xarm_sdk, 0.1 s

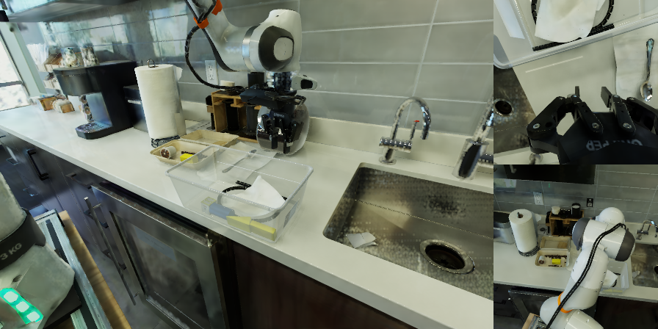R 621 -39 109, -4 0 -100, 10 100 -1, 46. Camera 90 -444 407, 61 64 -47, 70 -71 -6
arm.set_servo_cartesian([621.1, -38.5, 108.6, -179.7, -2.0, 174.4])
arm.set_gripper_position(441)

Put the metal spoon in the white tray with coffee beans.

arm.set_servo_cartesian([621.4, 7.9, 111.5, -180.0, 0.0, 179.2])
arm.set_gripper_position(442)
